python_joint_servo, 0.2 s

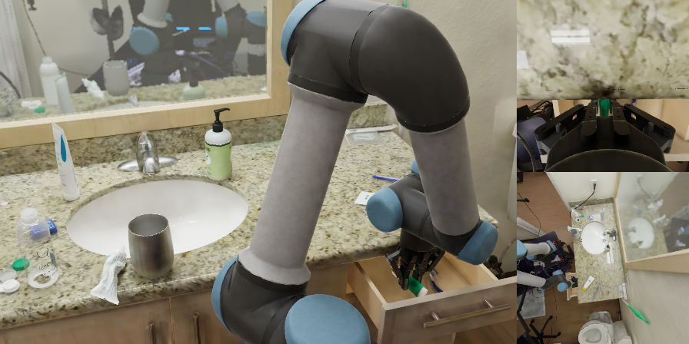R joints -277 -70 131 -152 -88 -65, 450 89 -80, 2 3 -100, 85 -53 0, 20. Camera -489 -312 733, 65 58 -49, 67 -74 0
arm.servo_j([-4.832, -1.220, 2.293, -2.658, -1.538, -1.127])
arm.gripper.move(0.020)

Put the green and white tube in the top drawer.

arm.servo_j([-4.910, -1.147, 2.371, -2.865, -1.391, -1.200])
arm.gripper.move(0.000)
